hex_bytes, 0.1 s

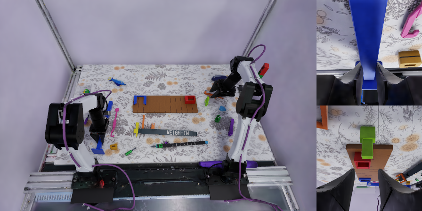R 330 797 637, -26 96 -1, 2 0 -100, 39. L -274 866 378, 0 97 -23, 100 -1 -5, 20. Camera 899, 2 82 57, 100 -2 0

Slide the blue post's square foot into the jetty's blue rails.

8008008008008008008FA7E48037A17D889B7EDFFF
